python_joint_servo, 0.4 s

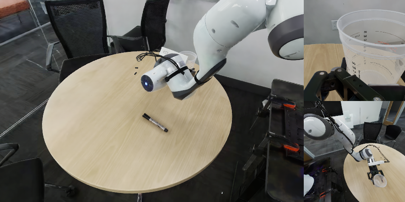R joints 22 71 -26 -82 -45 111 -40, 596 -214 103, -20 -93 -30, -98 21 -2, 78. Camera 409 586 658, 31 -64 -71, -90 -43 -1
arm.servo_j([0.391, 1.236, -0.462, -1.439, -0.780, 1.942, -0.693])
arm.gripper.move(0.078)

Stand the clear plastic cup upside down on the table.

arm.servo_j([0.400, 1.230, -0.472, -1.457, -0.790, 1.956, -0.705])
